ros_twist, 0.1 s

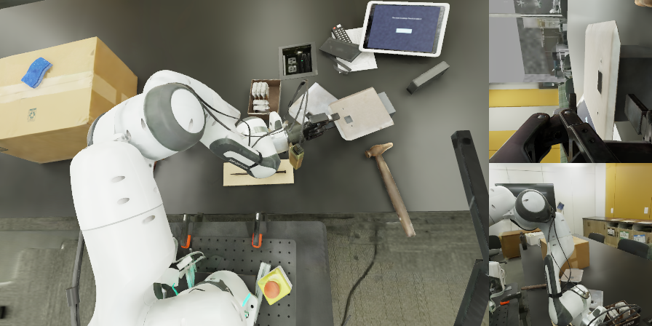R 529 -320 117, 34 -94 -8, -3 8 -100, 52. Camera 147 -203 954, 28 20 -94, 3 -98 -20

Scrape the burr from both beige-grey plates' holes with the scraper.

twist: {linear: {x: -0.018, y: 0.047, z: 0.099}, angular: {x: 0.00, y: 0.00, z: 0.00}}
gripper: {position: 0.052}
